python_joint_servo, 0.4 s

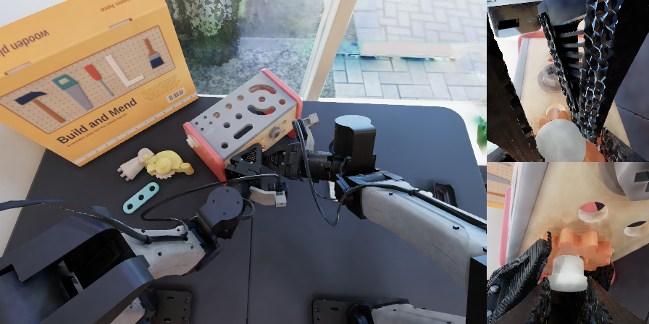R joints 12 93 38 16 -59 40, 314 -16 120, 22 92 -32, 19 -37 -91, 25. L joints -45 99 21 68 -24 80, 329 1 112, 92 -35 -18, -20 -4 -98, 47. Camera 97 5 614, 39 5 -92, 5 -100 -3
right.servo_j([0.211, 1.616, 0.670, 0.283, -1.034, 0.702])
right.gripper.move(0.025)
left.servo_j([-0.780, 1.729, 0.364, 1.179, -0.417, 1.398])
left.gripper.move(0.047)

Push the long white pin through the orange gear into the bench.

right.servo_j([0.205, 1.612, 0.655, 0.282, -1.058, 0.700])
right.gripper.move(0.000)
left.servo_j([-0.772, 1.712, 0.358, 1.175, -0.425, 1.403])
left.gripper.move(0.003)
